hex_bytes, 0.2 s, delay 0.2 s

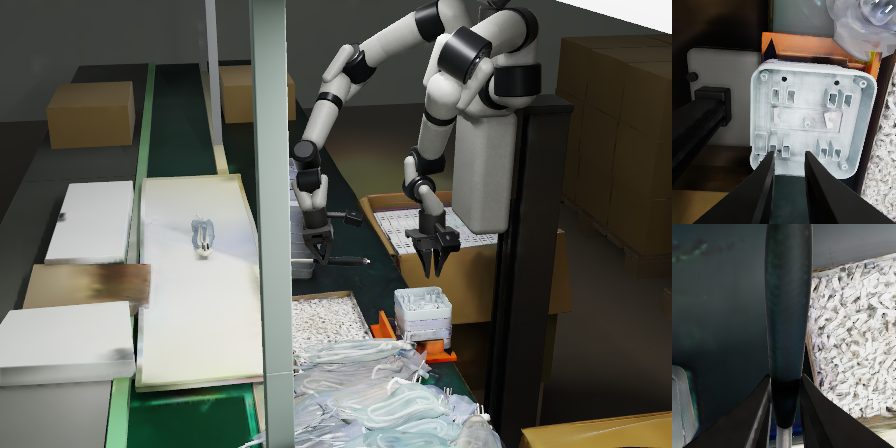R -30 833 1823, 17 98 -1, -1 -1 -100, 17. L 206 770 1617, 3 99 -13, -97 0 -25, 19. Camera 944, 0 38 93, 100 0 0

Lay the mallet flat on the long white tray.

71688B8067B17F89CFFFF800800800800800800C60
